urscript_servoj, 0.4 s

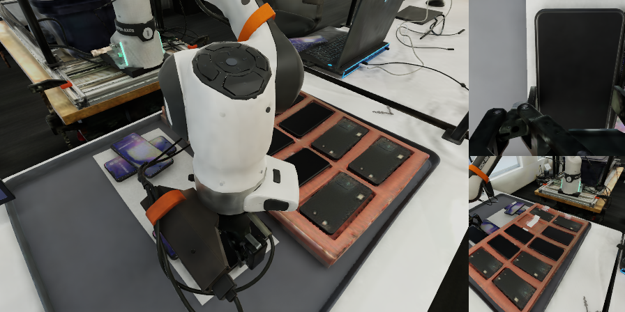R joints -21 64 -4 -59 6 121 -108, 699 -310 22, -3 2 -100, -99 12 3, 75. Camera 858 -480 466, -47 54 -69, 74 67 2
servoj([-0.3736, 1.1162, -0.0771, -1.0351, 0.0983, 2.1190, -1.8917])
rq_move(35)

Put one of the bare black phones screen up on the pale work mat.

servoj([-0.3757, 1.1581, -0.0756, -0.9913, 0.1023, 2.1337, -1.8946])
rq_move(124)
